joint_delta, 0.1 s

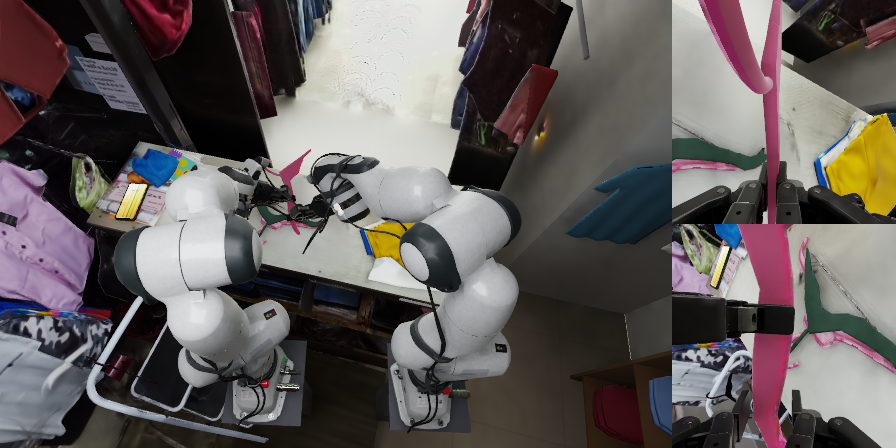R joints -3 10 37 -134 81 146 -58, 431 167 162, 2 76 -65, 35 -61 -71, 38. L joints 34 -3 -25 -145 -68 133 56, 499 182 173, 31 -62 -72, -4 -76 65, 9. Camera -171 -3 1184, 50 3 -87, 3 -100 -1

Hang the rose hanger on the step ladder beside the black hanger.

R493451488492433473561501 L517488517505544475459491
